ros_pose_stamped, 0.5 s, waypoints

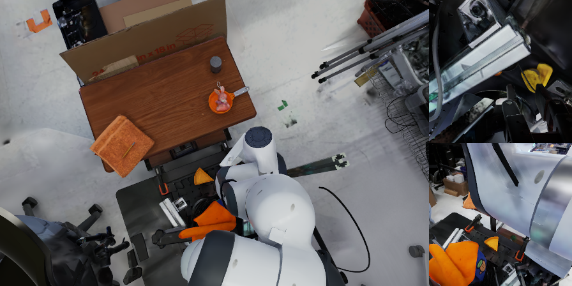R 189 -193 54, -31 -6 -95, 55 -83 -13, 26. Camera 186 -17 1154, 16 -6 -99, -33 -94 0
pose: {position: {x: 0.1889, y: -0.1926, z: 0.0542}, orientation: {x: -0.942, y: -0.295, z: 0.159, w: 0.018}}
gripper: {position: 0.0262}

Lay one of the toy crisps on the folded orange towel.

pose: {position: {x: 0.1819, y: -0.2088, z: 0.0037}, orientation: {x: -0.940, y: -0.308, z: 0.144, w: 0.018}}
gripper: {position: 0.0266}
